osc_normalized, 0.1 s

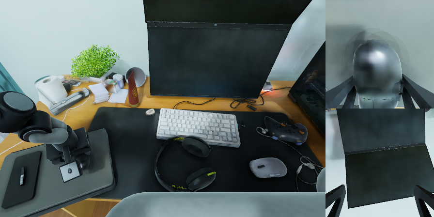R 243 -249 421, 92 14 -36, -10 99 13, 89. L 327 328 66, 10 5 -99, -46 89 0, 55. Base. Camera 64 59 533, 72 0 -70, 0 -100 0

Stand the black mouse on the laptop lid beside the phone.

[0.000, 0.000, 0.000, 0.000, 0.000, 0.000, -0.98, 0.011, -0.001, -0.004, 0.000, -0.012, 0.000, 0.70, 0.000, 0.000, 0.000]
